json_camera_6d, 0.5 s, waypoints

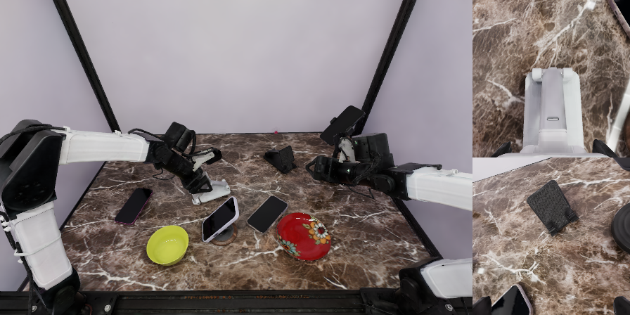R 266 39 705, -34 -2 94, 92 18 34, 95. L -103 84 755, 52 47 71, 44 56 -70, 65. Camera 635, -2 -76 -65
{"right": {"position": [0.266, 0.039, 0.705], "rotation": [0.174, -0.984, 0.041, 0.923, 0.178, 0.342], "gripper": 0.095}, "left": {"position": [-0.103, 0.084, 0.755], "rotation": [0.728, -0.680, -0.084, 0.443, 0.561, -0.699], "gripper": 0.065}}

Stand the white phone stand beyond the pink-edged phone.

{"right": {"position": [0.266, 0.039, 0.705], "rotation": [0.174, -0.984, 0.040, 0.923, 0.177, 0.342], "gripper": 0.095}, "left": {"position": [-0.101, 0.068, 0.740], "rotation": [0.711, -0.692, -0.125, 0.435, 0.573, -0.695], "gripper": 0.023}}
